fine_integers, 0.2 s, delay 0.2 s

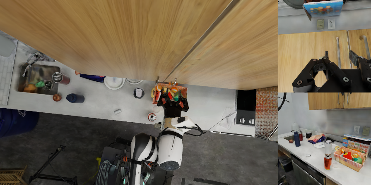R 692 -43 592, 84 4 -55, -4 100 1, 57. Camera 584 93 1357, 8 3 -100, 25 -97 -1
69246,-4348,59162,-299,21500,347,5679

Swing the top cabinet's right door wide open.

72400,-3987,58348,-579,21303,337,4422
